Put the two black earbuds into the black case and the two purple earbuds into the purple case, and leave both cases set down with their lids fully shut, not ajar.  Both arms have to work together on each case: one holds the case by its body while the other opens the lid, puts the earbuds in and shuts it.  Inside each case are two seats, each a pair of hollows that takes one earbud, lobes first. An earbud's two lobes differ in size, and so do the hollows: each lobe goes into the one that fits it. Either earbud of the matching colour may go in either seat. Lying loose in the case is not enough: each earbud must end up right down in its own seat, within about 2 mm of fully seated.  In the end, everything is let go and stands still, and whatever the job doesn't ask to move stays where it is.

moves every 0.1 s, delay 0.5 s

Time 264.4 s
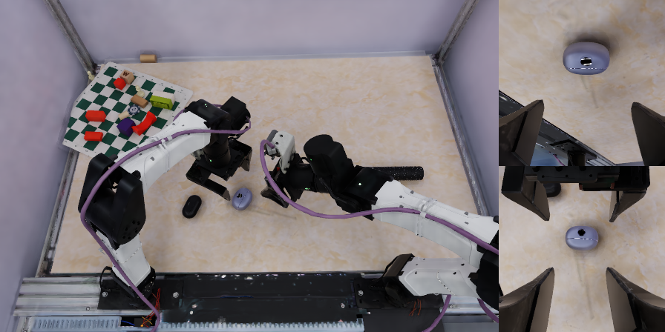C561 R502700347421550535545508589052 L482716355500600499549501587087

hold
hold
hold
hold
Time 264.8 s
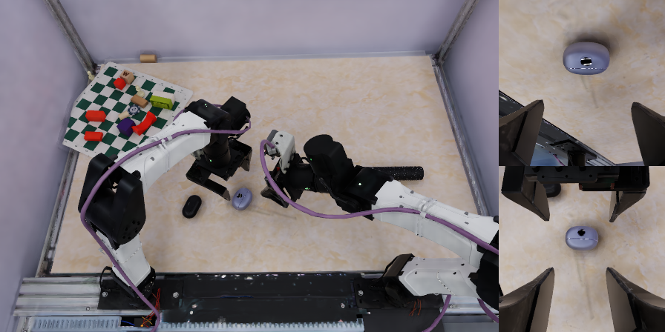C561 R502700347421550535545508589052 L482716355500600499549501587087

hold
hold
hold
hold
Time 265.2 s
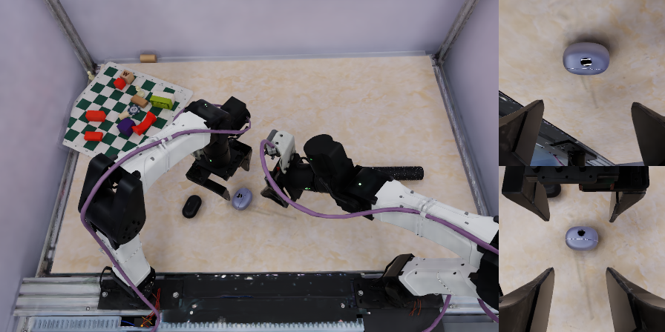C561 R502700347421550535545508589052 L482716355500600499549501587087

done
